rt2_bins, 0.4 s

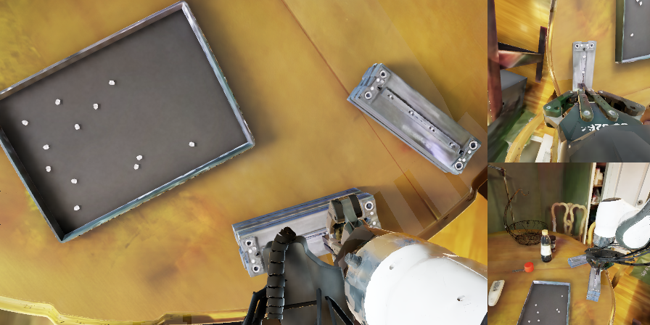R 438 27 87, -4 -1 -100, 96 26 -4, 5. Camera 583 223 681, -9 -15 -98, 2 -99 15

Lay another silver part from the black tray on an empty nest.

0 129 129 120 128 127 129 255
